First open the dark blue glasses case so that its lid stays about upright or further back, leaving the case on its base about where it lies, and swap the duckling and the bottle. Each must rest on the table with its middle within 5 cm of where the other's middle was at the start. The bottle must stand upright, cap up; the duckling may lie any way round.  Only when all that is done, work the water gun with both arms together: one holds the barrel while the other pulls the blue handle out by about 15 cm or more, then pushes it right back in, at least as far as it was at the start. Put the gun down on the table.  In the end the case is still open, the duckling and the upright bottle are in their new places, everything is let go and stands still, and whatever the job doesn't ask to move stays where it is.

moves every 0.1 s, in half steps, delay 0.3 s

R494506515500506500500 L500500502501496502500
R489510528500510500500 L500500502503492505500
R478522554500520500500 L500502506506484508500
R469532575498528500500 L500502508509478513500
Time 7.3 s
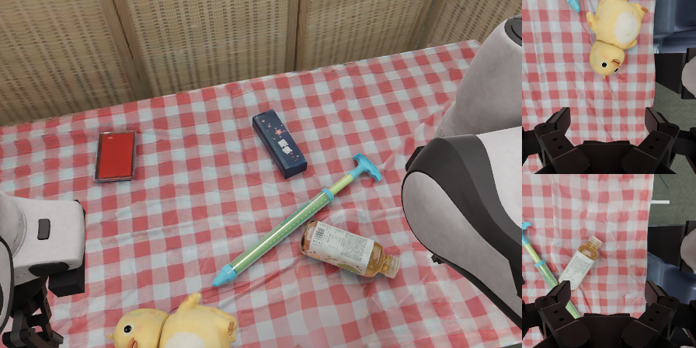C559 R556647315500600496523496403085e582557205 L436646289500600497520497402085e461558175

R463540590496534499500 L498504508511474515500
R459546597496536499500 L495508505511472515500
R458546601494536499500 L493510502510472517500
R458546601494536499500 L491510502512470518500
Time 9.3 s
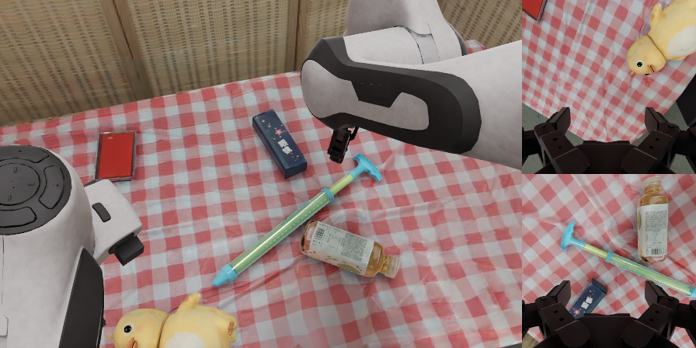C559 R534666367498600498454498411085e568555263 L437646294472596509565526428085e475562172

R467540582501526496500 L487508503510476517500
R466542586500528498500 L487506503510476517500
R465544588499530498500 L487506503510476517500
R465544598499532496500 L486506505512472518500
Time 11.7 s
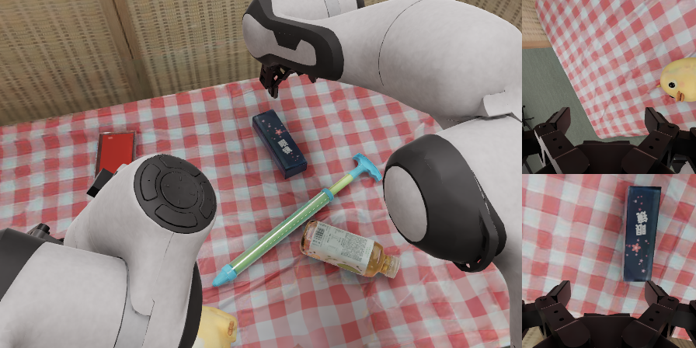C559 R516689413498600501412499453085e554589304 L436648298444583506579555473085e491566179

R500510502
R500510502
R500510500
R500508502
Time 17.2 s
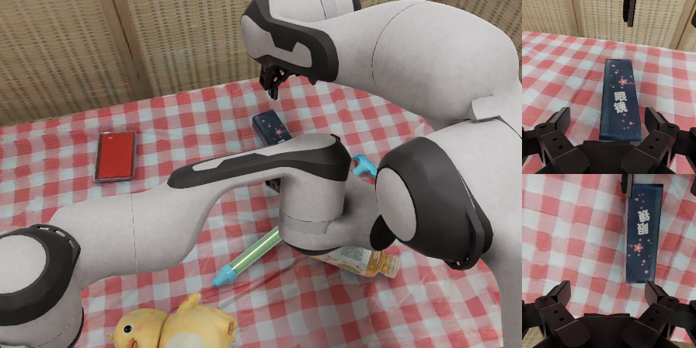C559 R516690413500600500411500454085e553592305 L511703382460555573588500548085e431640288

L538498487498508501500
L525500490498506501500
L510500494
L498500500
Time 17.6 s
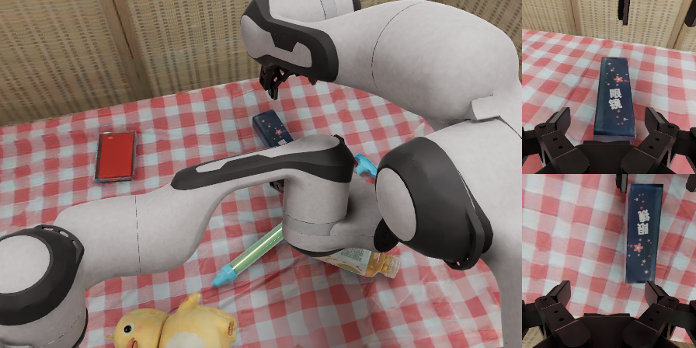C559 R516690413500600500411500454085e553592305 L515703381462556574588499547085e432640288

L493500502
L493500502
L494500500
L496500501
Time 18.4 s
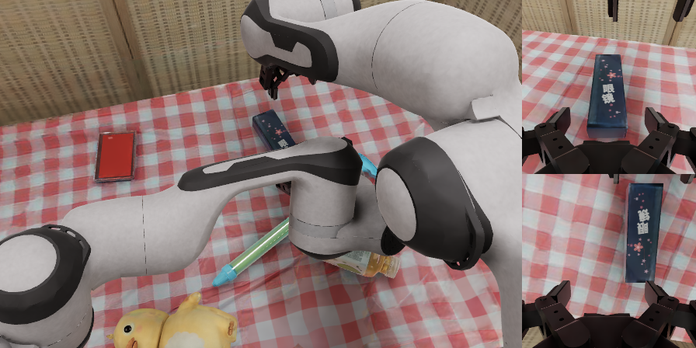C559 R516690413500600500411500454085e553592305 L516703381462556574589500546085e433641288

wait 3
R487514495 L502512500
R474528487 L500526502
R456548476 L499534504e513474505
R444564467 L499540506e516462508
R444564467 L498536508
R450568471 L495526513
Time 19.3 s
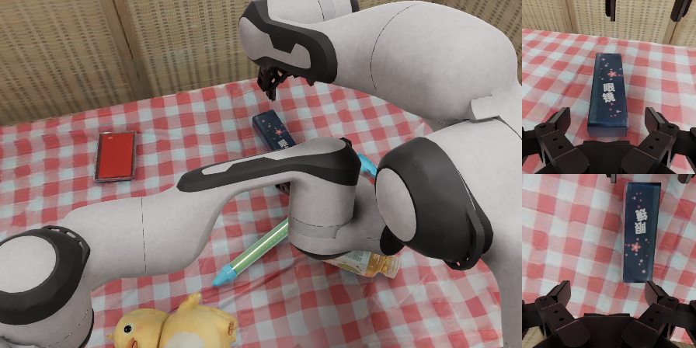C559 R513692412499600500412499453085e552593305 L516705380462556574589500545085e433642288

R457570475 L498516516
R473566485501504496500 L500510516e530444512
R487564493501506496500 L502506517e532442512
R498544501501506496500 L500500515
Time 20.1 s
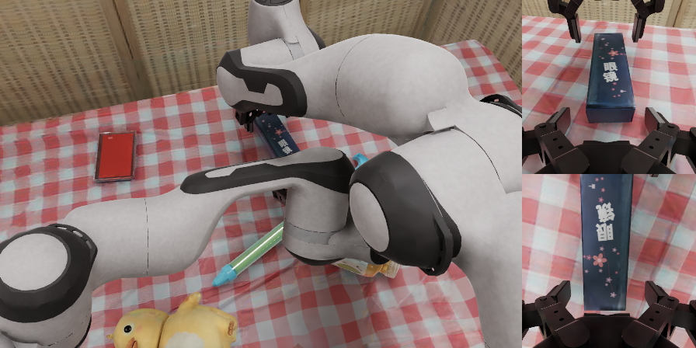C559 R503710405498600499412498453085e547598306 L516713379464557573590501544085e434640288

R505500505501504496460 L498490514504496499460
R503500505501504496460 L497488514504498501460
R503500505501502496460 L498488510504498501460
R499500504501502496460 L499492506502500500460
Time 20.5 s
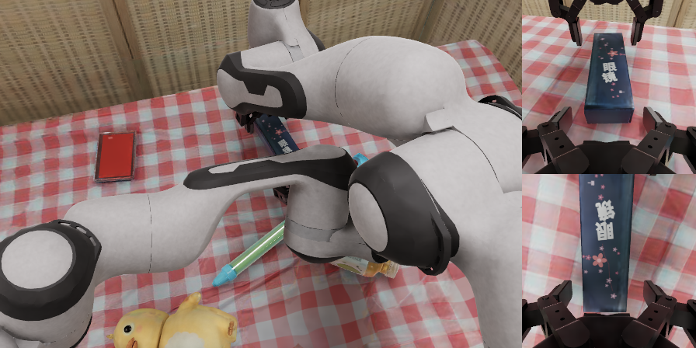C559 R503710406498600499412498453073e547598306 L516713380463558573589500545072e435637289

R500500502500500498460 L498500500500500500460
R500500502500500498460 L499502498500500500460
R500502500500500498460 L499504496500500500460
R500502500500500500460 L499504496500502502460
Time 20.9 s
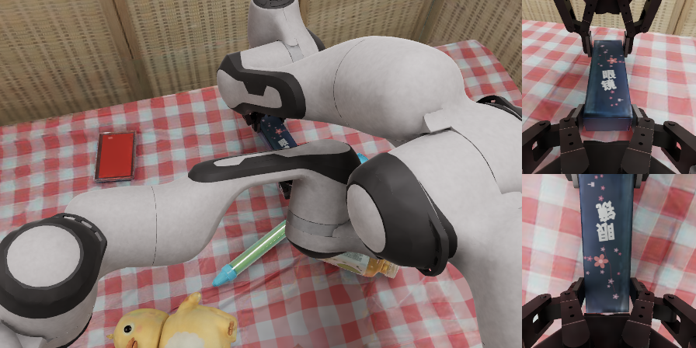C559 R503710406499600500411499454050e547598306 L516711382462556574589500546050e437634289

L499504496
L501502496
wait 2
R501498502497500505490 L501504496
R501498502493500513490 L501506496
R501496502485500527490 L501506496
R501494502479500540490 L501506496
R501492502475498551490 L499506496
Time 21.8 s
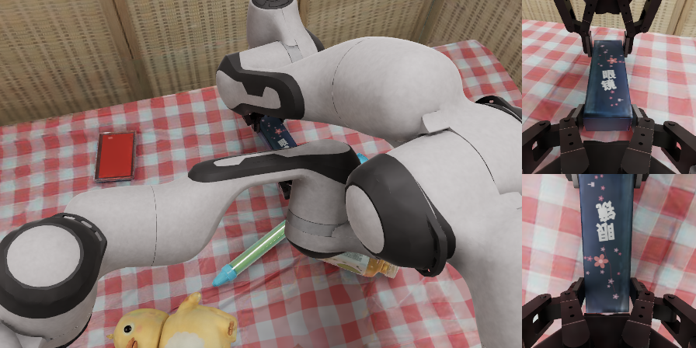C559 R503710406499600500411499454050e548599307 L516711382462556574589500545050e437634289

R498490500471496557490 L499506496501496494490
R498490501471494559490 L499506496502494492490
R498490501473494559490 L499506498502494492490
R495492503477494550490 L496506499502494492490
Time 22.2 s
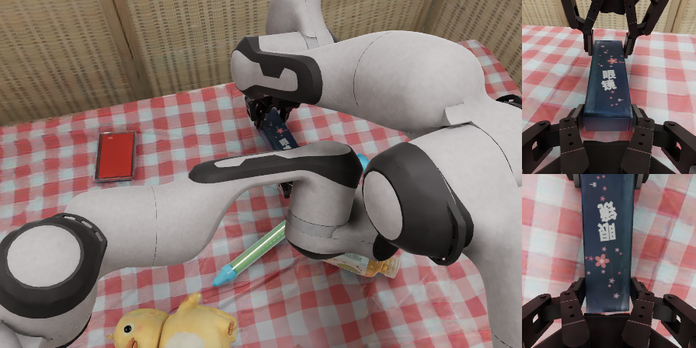C559 R505709407483598491412481457050e554601310 L516711382463555574590503543050e437634289

R497494503483496543490 L496506499500494494490
R495498505488496530490 L496506499
R495500505495498521490 L494506499
R495502505496498516532 L494506499
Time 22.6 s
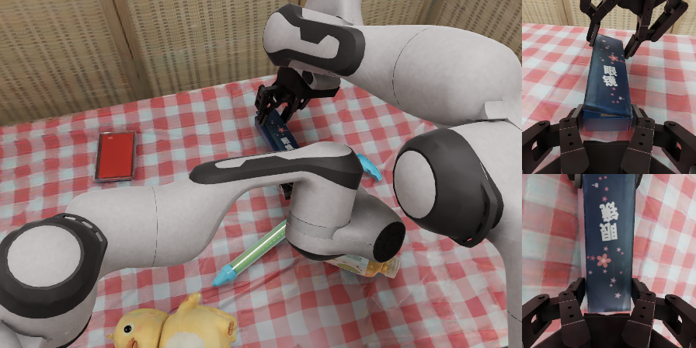C559 R505707407462590479419457461053e561605313 L516711382463555575590501544050e437634289

R495502505499498512532 L494506499
R495502505499498512532 L494504499
R495500505499498510525 L494504499
R493494502499496510517 L496506499
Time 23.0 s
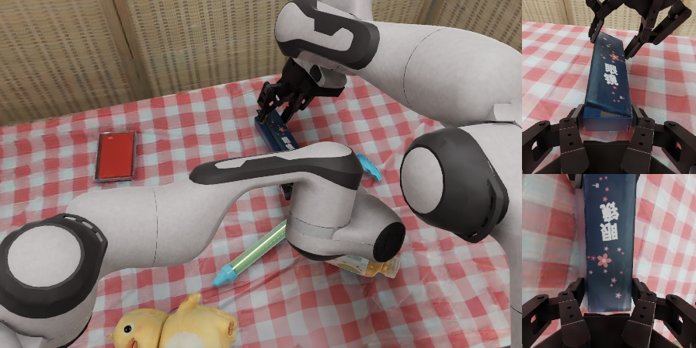C559 R505707407458588477421452461059e564608314 L516711381463555575589499545050e437634289

R492490498500496506509 L496506499
R493490496 L496506499
R493492494 L496506499
R497496495 L496506499
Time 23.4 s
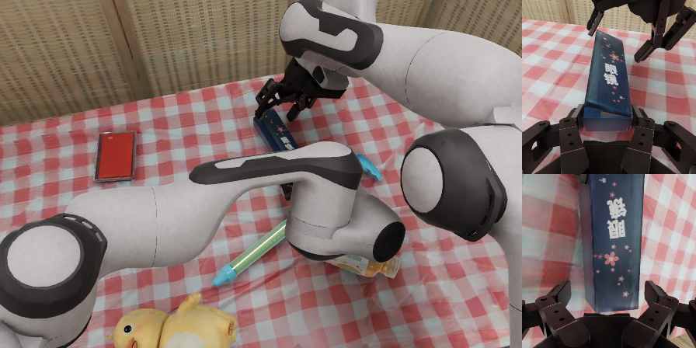C559 R505708408454586477423449462085e564609315 L516711382463555575589498546050e437634289

R500498494 L496506499
R503500497 L496506499
R503500497 L496506499
R503500497 L498506500
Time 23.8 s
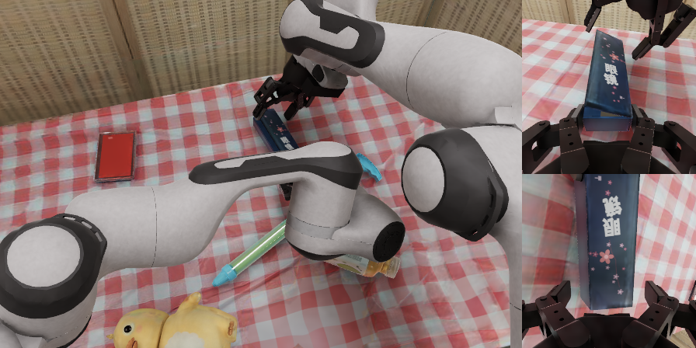C559 R504708407454585477424448461085e564609315 L516711382463555575589498546050e437634289

R503502497502500492500 L498506500
R501506496505500487500 L498506500
R499512496513500474500 L498506500
R501518496520502462500 L498506500
R499520496525504453500 L498506500
R498518491526504447500 L500506498
R514508495525504451500 L500504498
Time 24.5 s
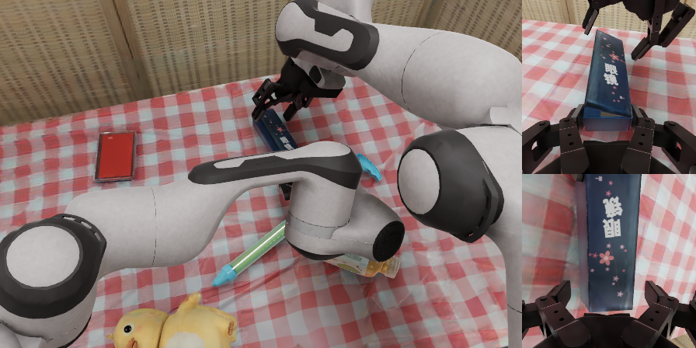C559 R503709408459589479422454458085e561608314 L516711382463556574589499546050e437635289

R528498503524504455500 L500504498
R545488511523504460500 L500502498
R554482516521504466500 L500498500
R553476518520506472500
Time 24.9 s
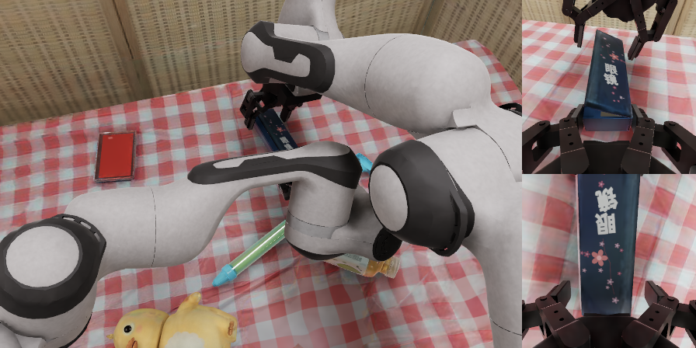C559 R502712407481597488414478454085e553605311 L516711382463556574589499545050e436635289

R548474514517506475500
R540468512513504483500
R535464509511504488500
R533470508508504492500
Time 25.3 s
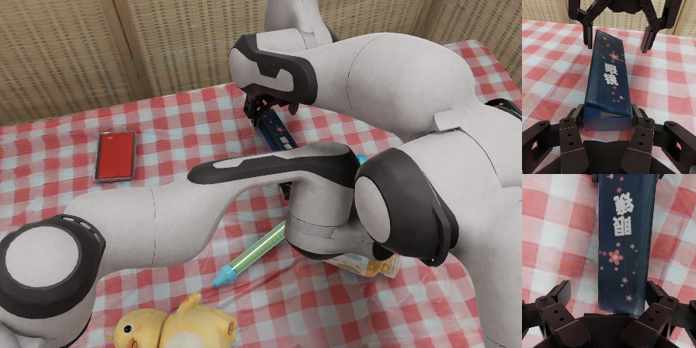C559 R507709410495600495412493453085e550602309 L516711382463556574589500545050e436635289

R535470509508504494500
R537472509506504493500
R535474507505504495500
R531480506505502495500
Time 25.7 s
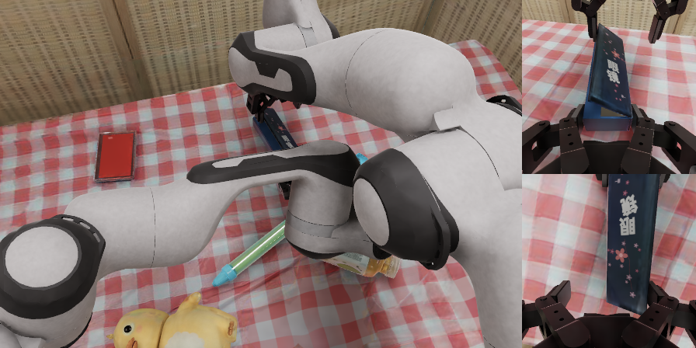C559 R509706411497600497412497453085e549600308 L516711382463557574589500545050e436635289

R534482505503502495500
R534484505503502495500
R534486505
R536486505
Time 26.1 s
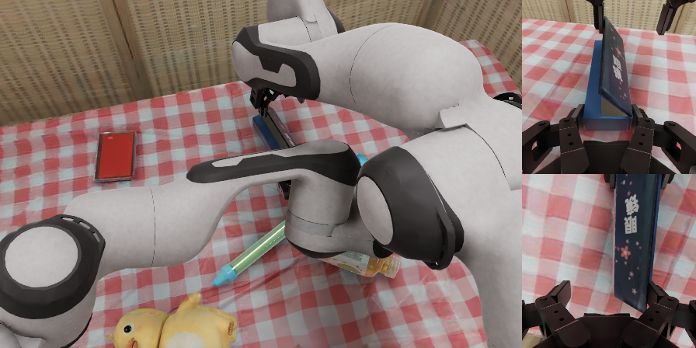C559 R511703412498600499411497454085e550598307 L516711382462557573589500546050e436635289

R531488502
R527490499
R522492495
R518494494
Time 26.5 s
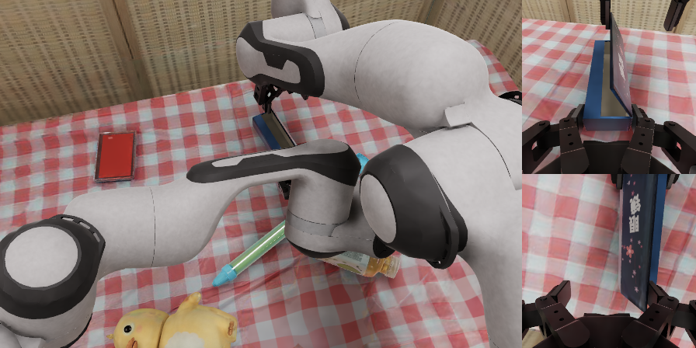C559 R513702413498600500411498455085e551598307 L516711382462557573589500546050e436635289

R516496494
R516496494
R514496493
R510496492
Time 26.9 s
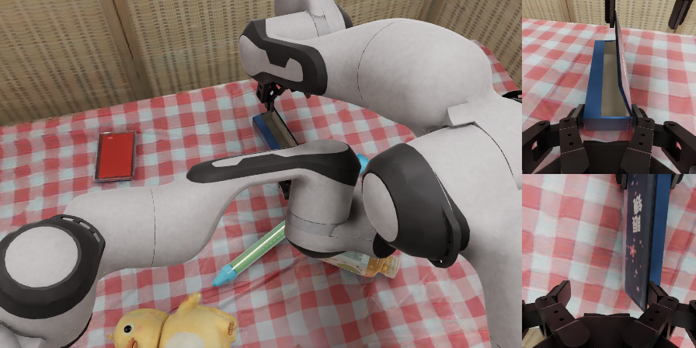C559 R514701414498600500411498455085e551597307 L516711382462557573589500546050e436635289

R505496495
hold
hold
R496502501
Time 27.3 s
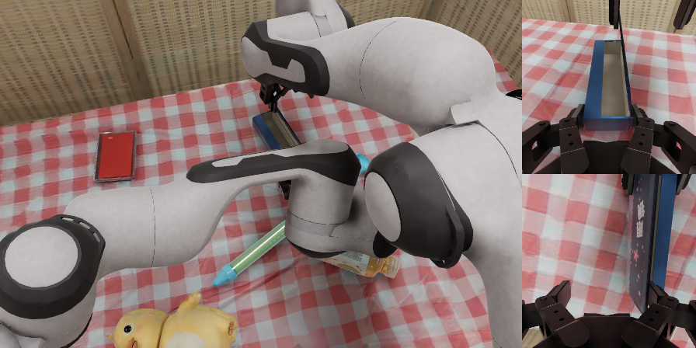C559 R516701413500600500411500454085e551596307 L516711382462557573589500546050e436635289

R495502503
R495502503
R495502503
R495502505
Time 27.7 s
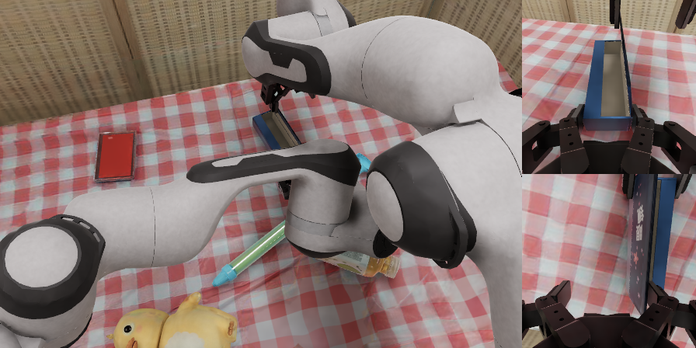C559 R516701412500600500411500454085e552595307 L516711382462557573589500546050e436635289

R495502505
R495502505
R495502505
R497502505
R497502503
R499502504
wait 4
L500498500502502500535
L500498500502502500535
L500498502502502500535
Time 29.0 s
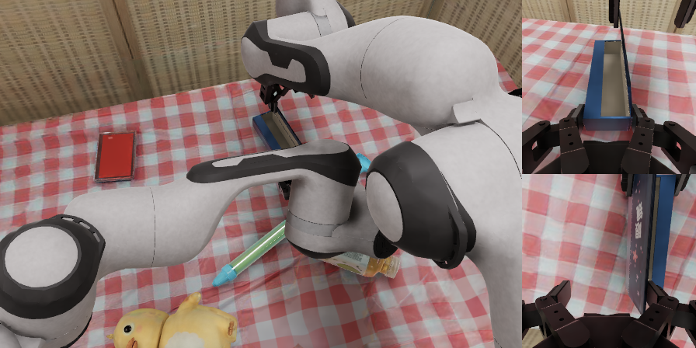C559 R516700413500600500411500454085e551595307 L516711381462557573589500546050e436635289

L499496504502500500527
L499496504502500500518
L499496504502500500510
hold
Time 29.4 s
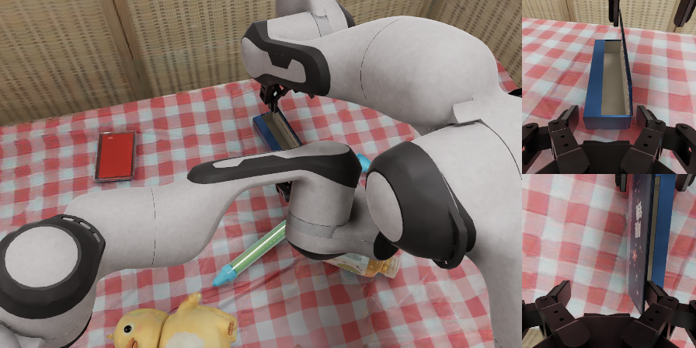C559 R516701413500600500411500454085e551595307 L516712381463557573589500546075e436635289

hold
hold
hold
hold
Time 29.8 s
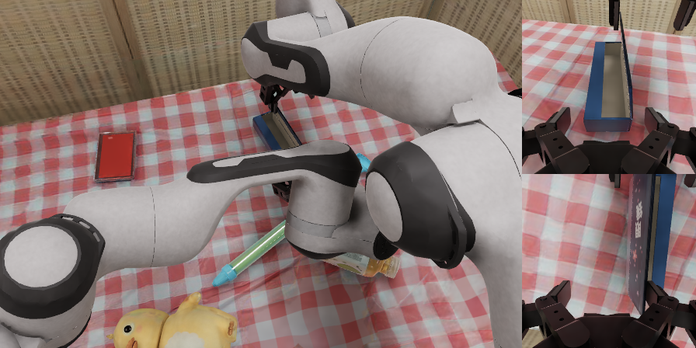C559 R516701413500600500411500454085e551596307 L515711381462556574589500546084e436634289

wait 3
L506488491
L511478480
R508502502 L520456462500504502500
R515502506 L528438447499506504500
R520502509 L529430441499508504500
R526504513 L522440446498520510500
R530504514 L514454454496532516500e455464489
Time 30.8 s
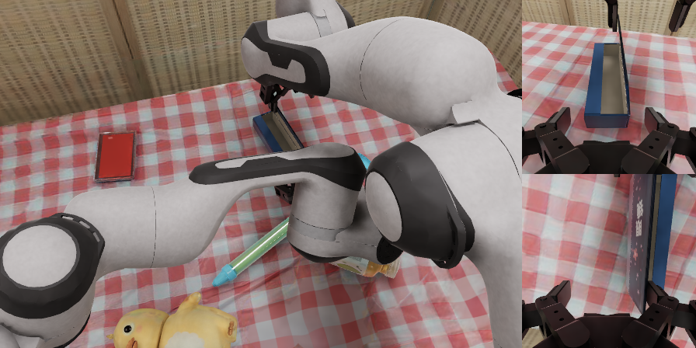C559 R516701413500600500411500455085e552596307 L518707378463555575590500544084e436632289

R522504510 L504468462493542521500e442462483
R515502506 L502476468492550523500
R506486501 L505476474495556521500
R500468500 L508476475496558524500
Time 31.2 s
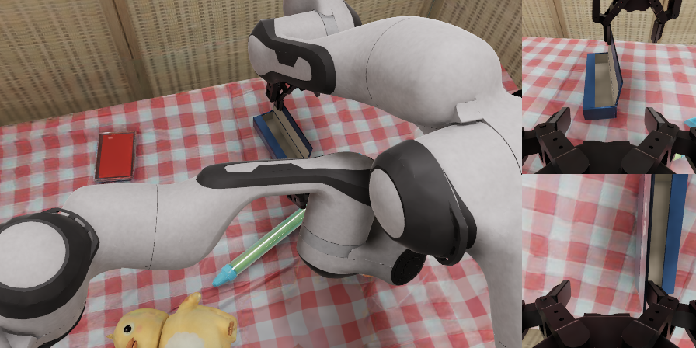C559 R520702415500600501410500456085e553597308 L523700371469552579594505534084e434627289

R501440496 L508478475498554522500
R504416491496494499500 L510480476498550522500
R508400485496494499500 L512482478499544518500e471436478
R532402471496486499500 L511482480499542518500e477434478
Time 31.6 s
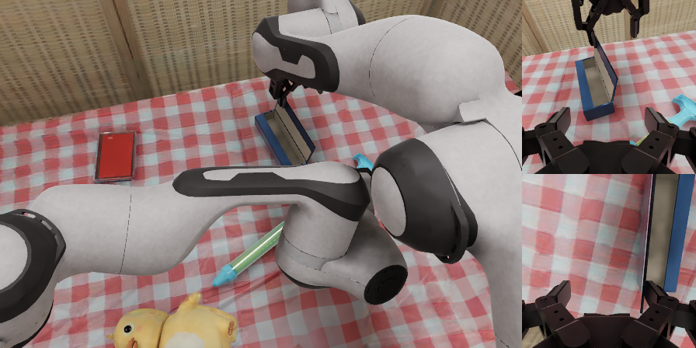C559 R521700417499600502410500456085e553596308 L525697368484551584598515510084e427622286

R556414459494478499500 L511480482499542518500
R574430447494472499500 L510478484499542518500
R590454432492468498500 L508478484499542518500
R596468423492464498500 L507482481499542518500e482444475
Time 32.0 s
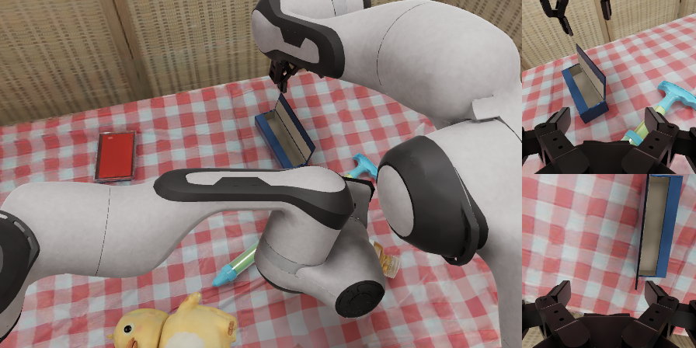C559 R522687419499600503413501451085e555592306 L527695366497551586597522491084e423616284

R593478419494462499500 L507484481497540518500e486446476
R591480418496460499500 L507484479497540520500
R589482418498460500500 L510482478497540520500
R585482418498460500500 L510484478497540520500
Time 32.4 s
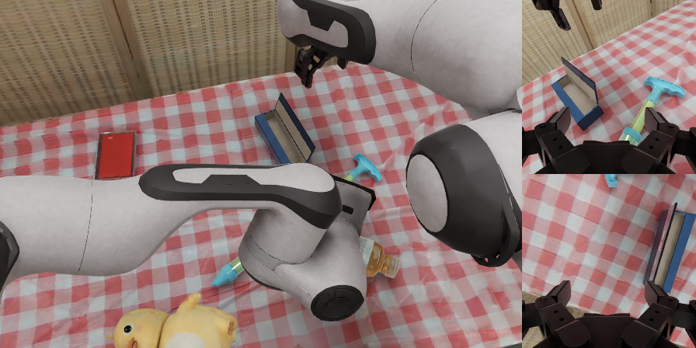C559 R535682415500600501421500439085e560584302 L529693364509551586592529473084e421609281

R587482419500460500500 L510486476495540519500
R586482421500460500500 L510490476493538521500e495460480
R584482422500460500500 L508490475493538521500e499460481
R586482421500460500500 L511490474490538522500
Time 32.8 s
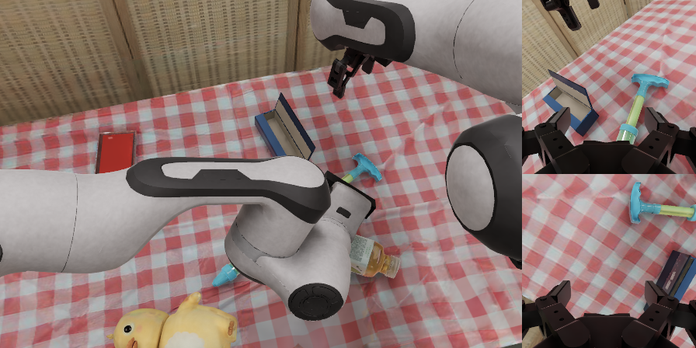C559 R549681409500600500434499425085e566577297 L531690361519553583583537458084e420603279

R586482421500458498500 L511490474490540524500
R572484428502464499500 L509490480489534520500
R570486427502464500500 L511488480488536522500
R572486428502462500500 L514490479485540525500
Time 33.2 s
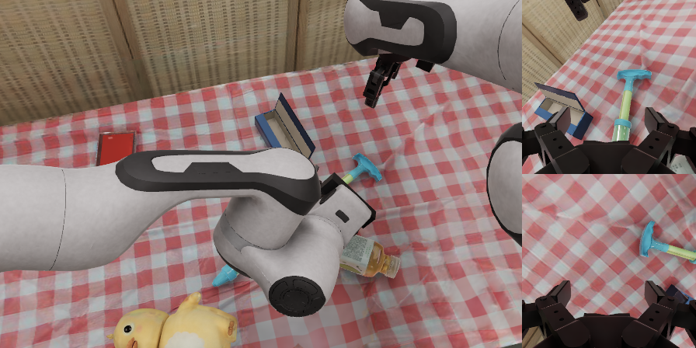C559 R562679403499600499449499414085e571572293 L533690357528557577570543443084e420599276

R554488435500470500500 L512490485489532520500
R556488436500472500500 L516490486488534524500
R555488438500470500500 L523492481485538525500
R557488438502468500500 L531494475482542530500
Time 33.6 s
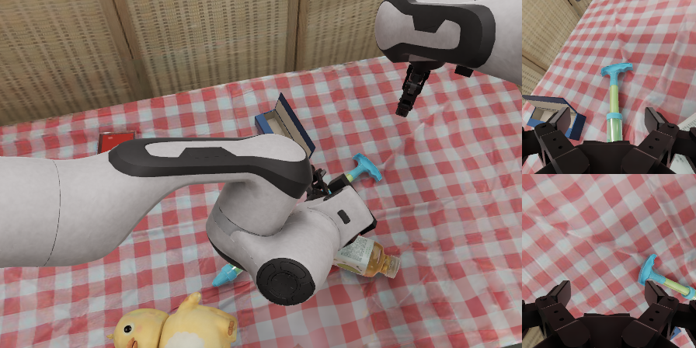C559 R574678397500600499463499407085e575568288 L534690353533565568554546430084e422593274

R557488438502470500500 L534490473481544532500
R550488441502474500500 L534488473481542534500
R541488444502476500500 L534488473481542534500
R527490451502482500500 L532490473478540536500
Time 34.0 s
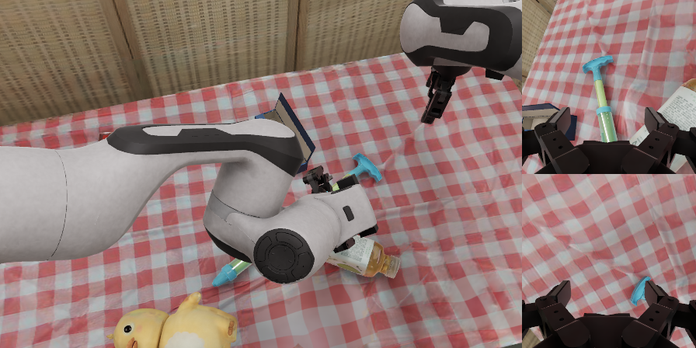C559 R583677393500600499476499403085e578565285 L536691349534576555535545418084e428588273

R515492456502486500500 L530496471478538536500
R506494460500490500500 L526502470478536538500
R504496462500490500500 L525508467476534539500
R503496464500492500500 L530506464474534539500
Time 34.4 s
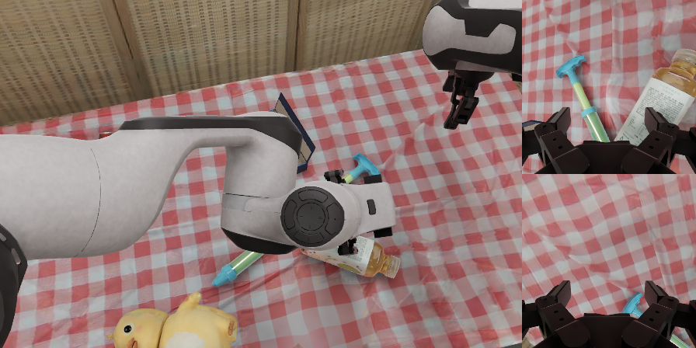C559 R589676390500600499485499401085e579564282 L539691344527588540511538408084e436582272

R505496464500492500500 L534506465472534536500
R505496466502494500500 L537508468471534534500
R502494468 L538510471470530529500
R500494467 L536512478472526522500
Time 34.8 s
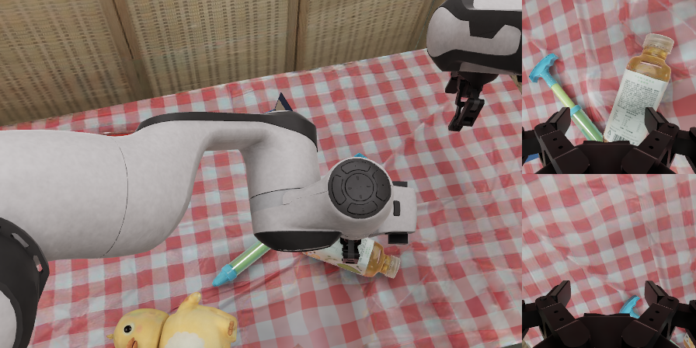C559 R590676389500600499488499401085e580563282 L540693338511596527490528405084e441581272

R498494468 L536512482475522516500
R498496468 L533512484476520512500
R498496468 L529510485476518512500
R499500473 L529510485476516512500
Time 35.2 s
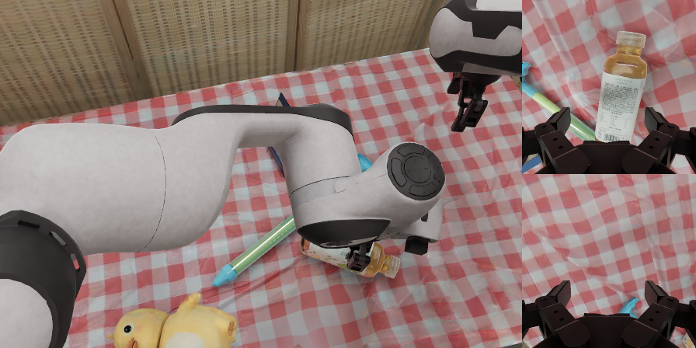C559 R591676389500600500489500401085e580563280 L542693334496598518475516404084e447582274

R499504481 L530508487479516511500
R498506491 L530508487479514509500
R498506500 L527508490483510504500
R499504504 L524508496485508500500
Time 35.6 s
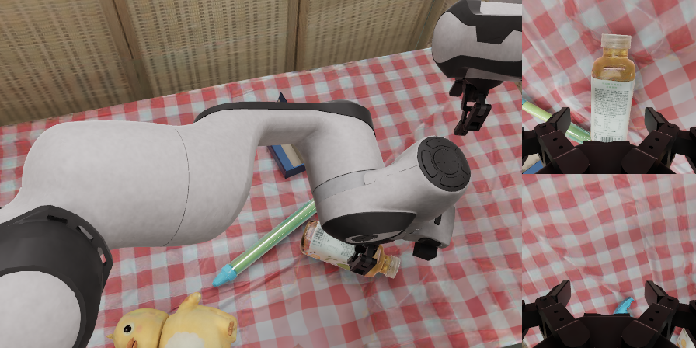C559 R591675385500600500490500401085e580561278 L543694331488599512468507406084e451585276

R500502506 L519508499486506497500
R500502508 L516508500486504497500
R500502508 L516506500489504495500
R500502508 L517506498489504495500
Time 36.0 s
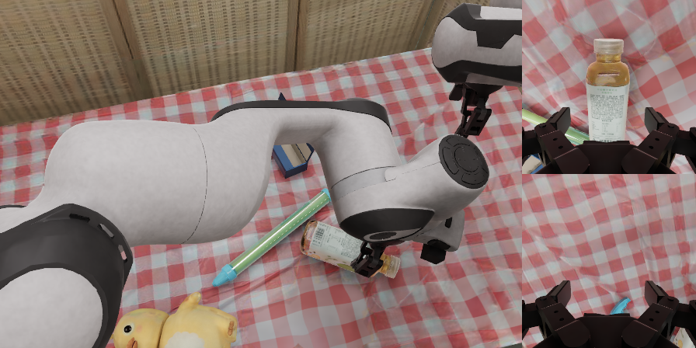C559 R591675384500600500490500400085e580561277 L544695330485598510465504406084e453586277

R500502506 L517504498491504496500
R500502506 L513504497493502496500
R500502506 L509500498
R500502506 L504498499
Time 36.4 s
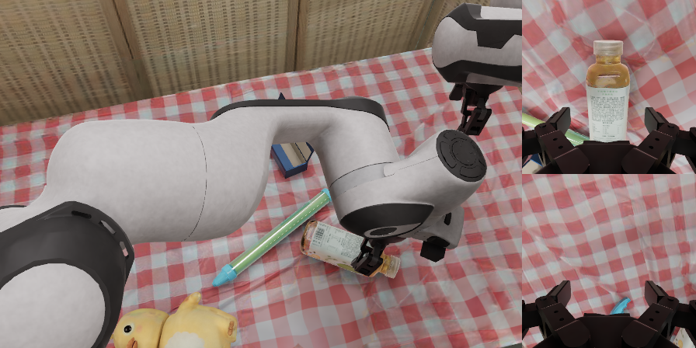C559 R591675384500600500490500401085e580561277 L545695330486599506464501407084e453588278

R500502506 L502496499
R500502506 L500494498
R501502504 L499494498
L498496500
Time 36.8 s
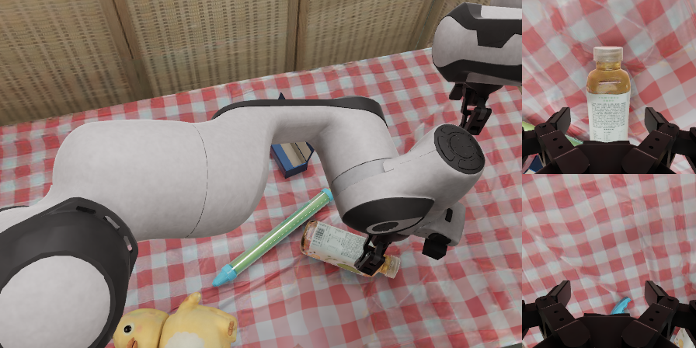C559 R591675385499600500490500401085e580561277 L547696330487599504464499407084e454590279

L496498499
L496498501
L496498501
L496498501
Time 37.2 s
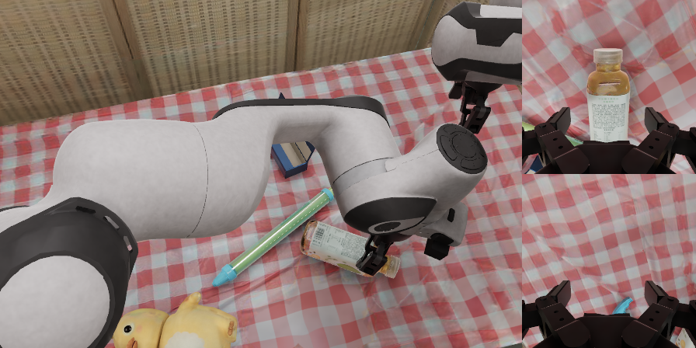C559 R591676385499600500490500401085e580561278 L547696330487599504463499407084e454590279

L496498501
L496498501
L496498501
L496498499
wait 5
L494516499
L494530500
L491550502
L490568506
L496578507
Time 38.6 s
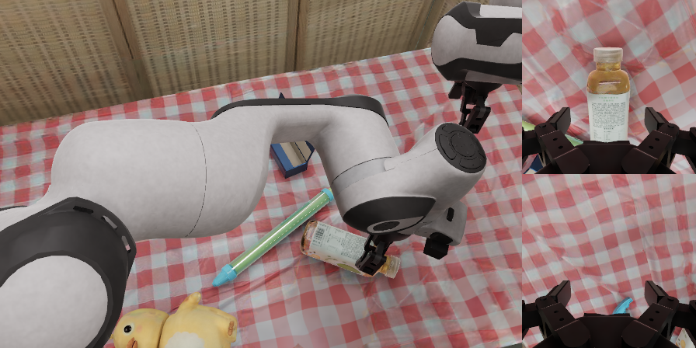C559 R591676385499600500490500401085e580561278 L546696330487599504463499407084e453590279

L506582508
L515570508503498495500
L521556507503498495500
L523538508503500495500
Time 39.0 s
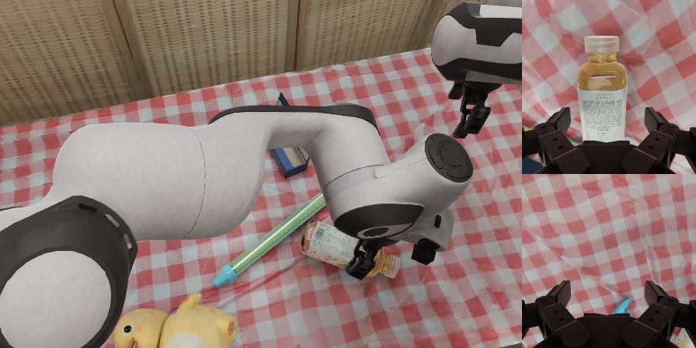C559 R591676385499600500490500401085e580561278 L542703330484599503464497407084e453592280

L524526510503500495500
L524520512503500495500
L523518514505500495500
L523518514505500495460
